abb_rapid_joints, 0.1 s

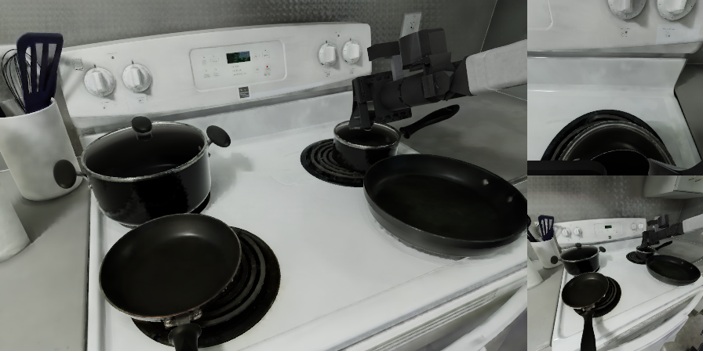R joints 2 132 104 1 0 0, 639 20 106, 89 3 -46, 3 -100 0, 73. Camera 76 494 416, 78 -31 -54, -38 -92 -2
MoveAbsJ [1.8,132.2,104.5,0.6,0.1,-0.2], vmax, fine, tool0;
g_MoveTo 73.2;

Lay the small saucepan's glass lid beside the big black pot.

MoveAbsJ [1.6,134.4,107.8,0.6,-0.2,-0.2], vmax, fine, tool0;
